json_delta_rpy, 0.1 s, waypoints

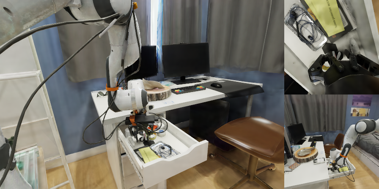R 537 204 -128, 3 -7 -100, -75 66 -7, 59. Camera 131 -373 343, 57 78 -28, 80 -60 -6

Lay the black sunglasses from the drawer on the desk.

{"arm": {"position": {"x": 8.0, "y": 7.8, "z": -3.2}, "rotation": {"roll": 1.0, "pitch": -1.0, "yaw": 5.6}, "grip": 0.68}}
